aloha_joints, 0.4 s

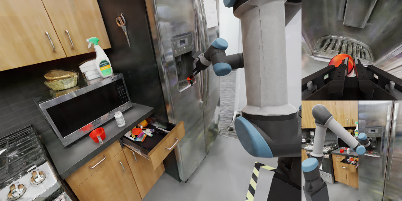R joints -225 -73 118 -176 -62 -48, 616 -256 204, 74 -7 -67, 13 -96 24, 12. Camera 25 504 483, 78 -49 -40, -60 -78 -20
[-3.921, -1.273, 2.059, -3.066, -1.077, -0.833, 0.14]

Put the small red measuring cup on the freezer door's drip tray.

[-3.865, -1.181, 1.940, -3.061, -1.115, -0.787, 0.00]
